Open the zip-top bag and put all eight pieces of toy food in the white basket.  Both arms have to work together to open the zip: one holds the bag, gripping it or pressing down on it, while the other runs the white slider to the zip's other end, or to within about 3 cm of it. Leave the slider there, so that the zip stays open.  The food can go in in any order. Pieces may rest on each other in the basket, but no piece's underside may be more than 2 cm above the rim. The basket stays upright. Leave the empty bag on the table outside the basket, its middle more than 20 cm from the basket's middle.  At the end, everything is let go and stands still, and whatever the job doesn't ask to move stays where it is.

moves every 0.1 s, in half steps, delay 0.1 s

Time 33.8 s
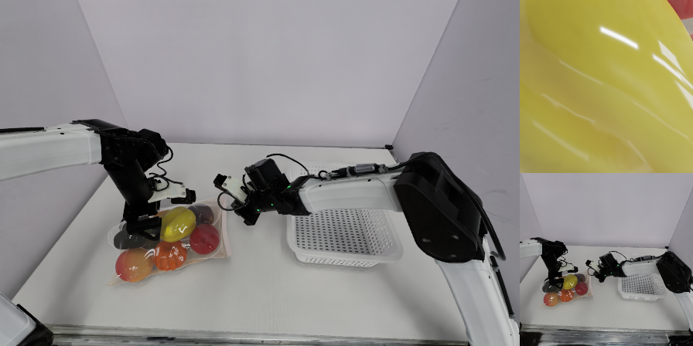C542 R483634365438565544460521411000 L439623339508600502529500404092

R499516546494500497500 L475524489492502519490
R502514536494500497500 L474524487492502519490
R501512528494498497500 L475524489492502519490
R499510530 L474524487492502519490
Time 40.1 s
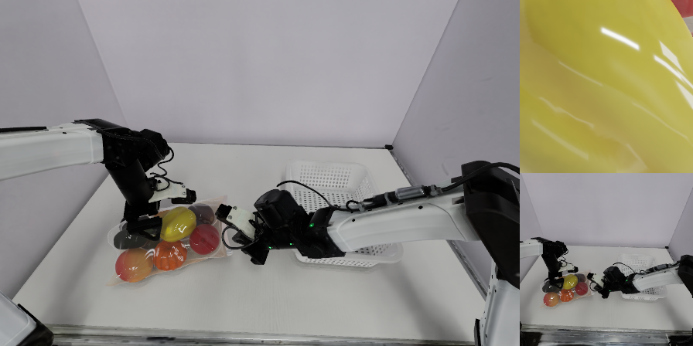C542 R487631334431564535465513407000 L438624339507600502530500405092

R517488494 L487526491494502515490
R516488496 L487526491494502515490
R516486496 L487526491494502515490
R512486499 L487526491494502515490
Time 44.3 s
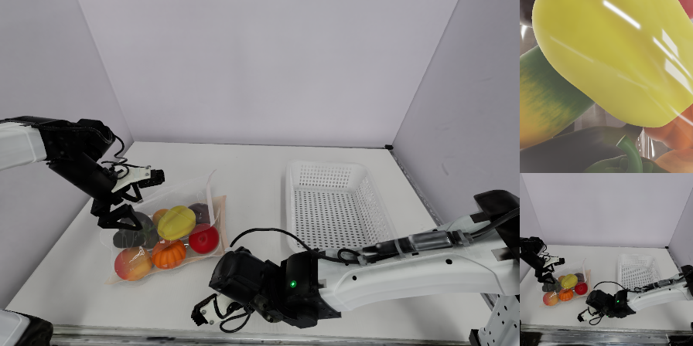C542 R487629314457566562554573459055 L431615340539592509535495406092

R486498500506502499500 L502498504
R494500501 L502498504
L502498504
L502496504
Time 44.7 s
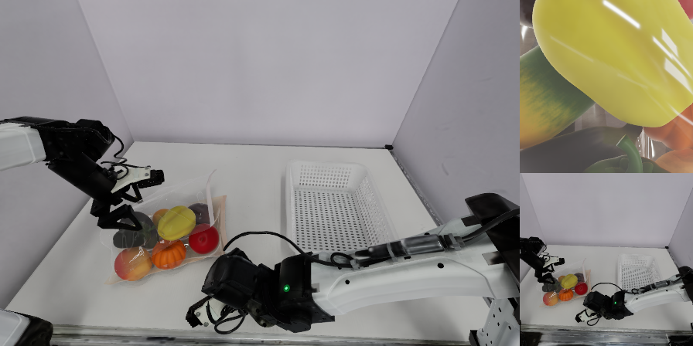C542 R485628314457564564554574461055 L431615340539592509535495406092

L502498504
L502498504
L502498504
L502498504
R496508517 L502498504
R489514531 L502498504
R481522544 L502498504
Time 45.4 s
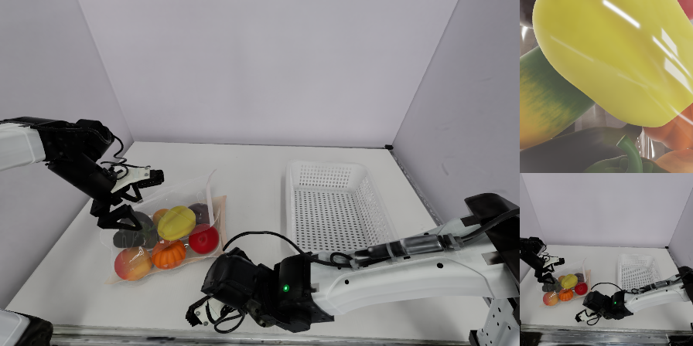C542 R484628315458564564554575461055 L431615340539592510534495406092

R477526551 L502498504
R473526549 L502498504
R468524544496496504500 L500498504
R462522538497494506500
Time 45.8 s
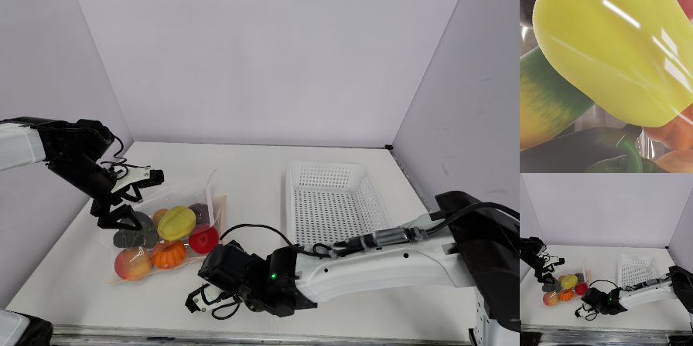C542 R482632322460564566555574461055 L431615340539591510534495406092

R460524539497494506500
R471518527496494504500
R481510514496494504500
R490502503496496504460
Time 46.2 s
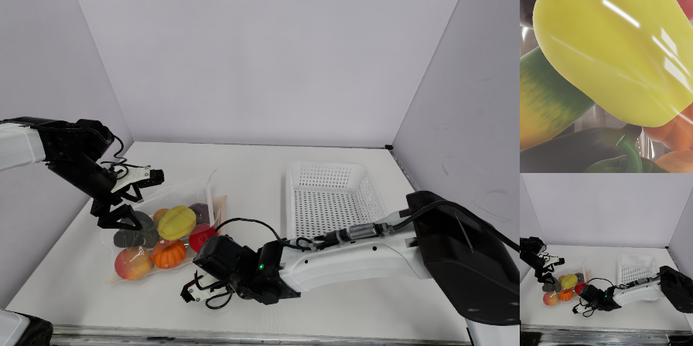C542 R478636328460564565555574461055 L431615340540591510534495406092

R490496499496496504460
R492498499496496504460
R496502496494496503481
R496502496494498505483
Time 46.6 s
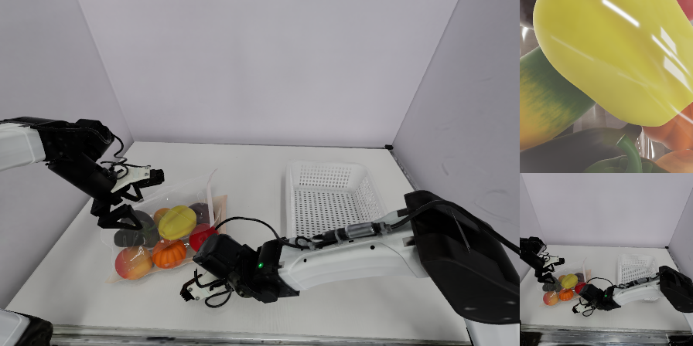C542 R477636328459564565555574462018 L431615341540591510533496406092

R496502498496498504483
R496500498496498504483
R496500498 L500498500500500500514
R498500498
R498500496
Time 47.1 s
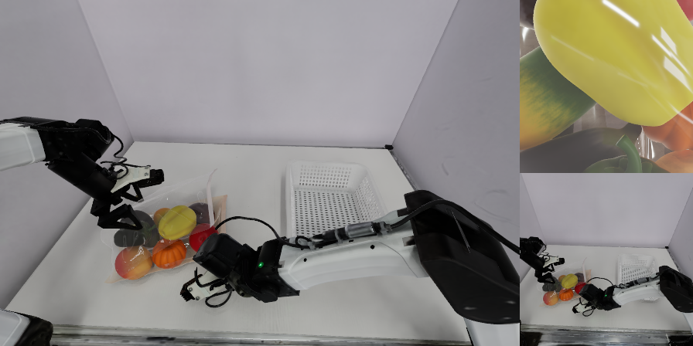C542 R477636328458564565555574462018 L431615341540591511534496406093

L499500494
L497502488
L497502488494500503500
L484476486502500502500
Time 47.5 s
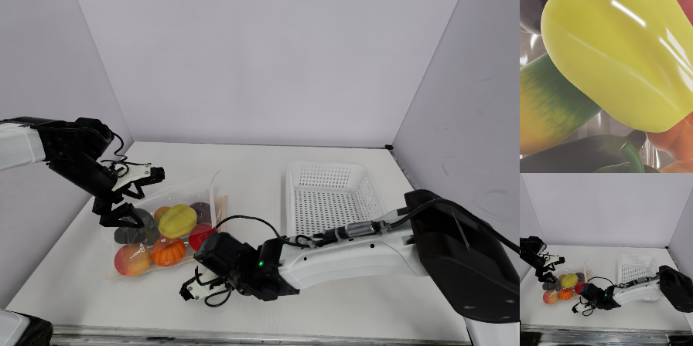C542 R477636328457564564555575462018 L431615342541590513533498406094

L472448483510500501500
L460422482518500502500
L468430481516500500500
R504490502 L466434482516502500500
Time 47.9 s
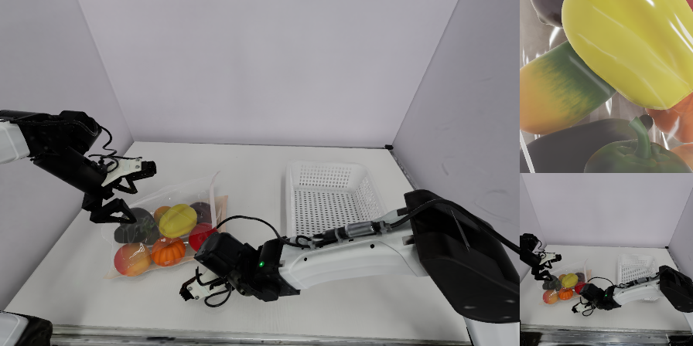C542 R476636328457563564554575462018 L428608342541589519535504406094

R508478503 L460444482514504500500
R511468507 L448438485516504500500
R509468505 L462448486514504500500
R515454510 L464442486516506500500
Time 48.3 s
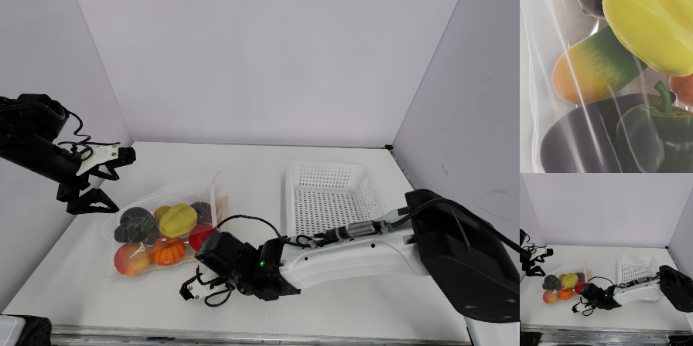C542 R477636328456564563554575461017 L420598343540587529537514408094

R518442516 L464442484514508500500
R524430522 L451434489518506500500
R520434522506504497490 L464448488514506499500
R530408537508504499490 L460438486518508498500
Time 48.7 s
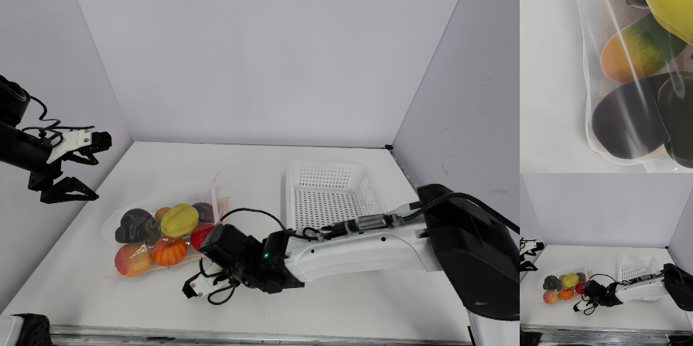C542 R478634328456567560556572459017 L412589344539584539537524410094

R538384554510504503490 L450422485524510497500
R548356569513504505490 L429396492532508499500
R535366565515506506490 L453426491522510498500
R533360563517504508490 L459434492520514496500
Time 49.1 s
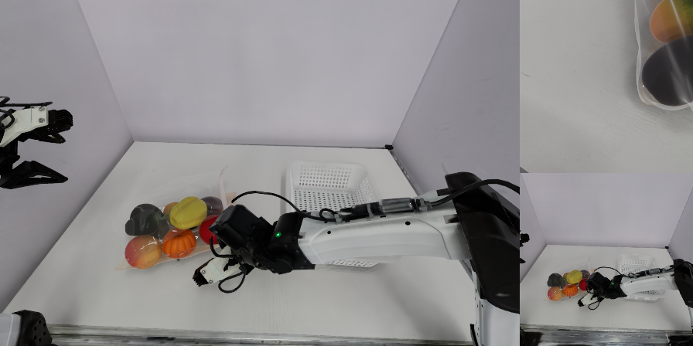C542 R485627333458570558557570456017 L401574344536577553538540417094

R519376548517502506490 L487474491505514493500
R512386541517500504490 L493484493501510492500
R506388536517500506490 L507502491497508492500
R504390538517500510490 L515508490495508492500
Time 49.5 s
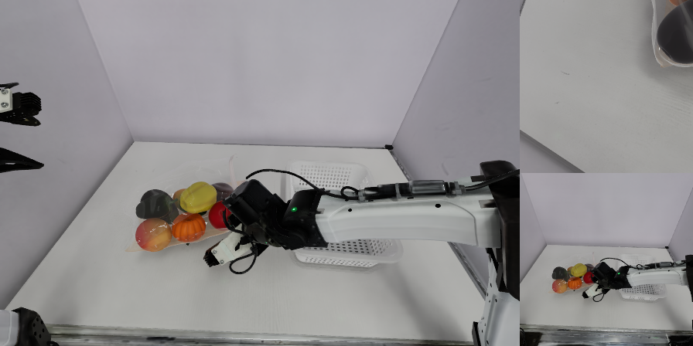C542 R490620337460571557558568456017 L396568344537573557536546419094

R502392538519502510490 L511508493495506494500
R502394536519502512490 L510508495495504494500
R498394534519502512490 L508508495495502494500
R498394534519502512490 L506508497496502496500
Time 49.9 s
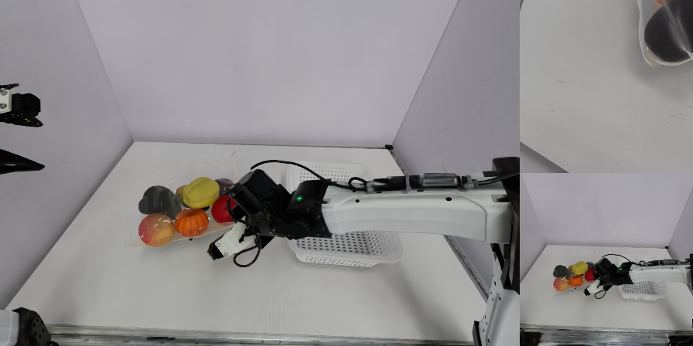C542 R492618339460572557559568456017 L397568343540572556534545417094

R498392534519504512490 L504506500
R498396534519504512490 L502506500
R495400531520504514490
R495406529519504512490
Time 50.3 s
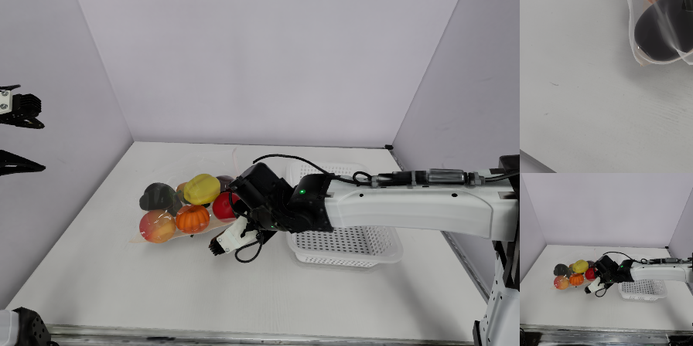C542 R492615340460572556559567455017 L397568343541573555534543417094

R493410527521504512490
R493410527521504512490
R491410527522504514490
R493414527520504514490
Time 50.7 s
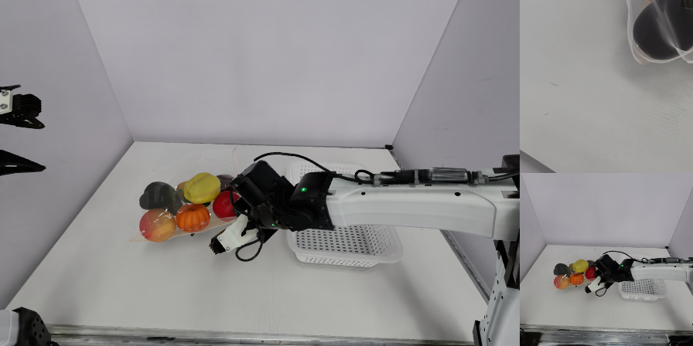C542 R492614341460572557559568456017 L397568343541573555534543417094

R496432523517504510490
R498462516511504507490
R499494510506504501490
R498516504
